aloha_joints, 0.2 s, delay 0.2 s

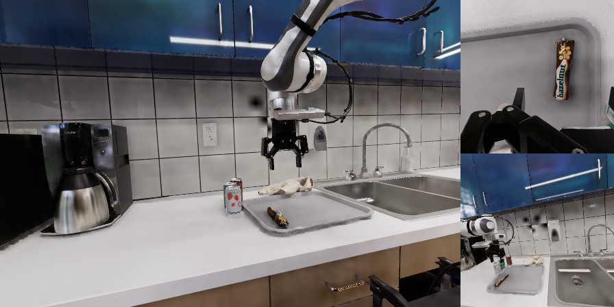R joints 3 -3 12 -134 0 129 16, 476 119 181, -3 -2 -100, 7 100 -2, 87. Camera -58 426 282, 97 -23 -7, -23 -97 -4
[0.047, -0.050, 0.202, -2.338, 0.004, 2.258, 0.280, 1.00]

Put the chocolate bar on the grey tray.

[0.058, 0.015, 0.215, -2.280, -0.006, 2.283, 0.318, 1.00]
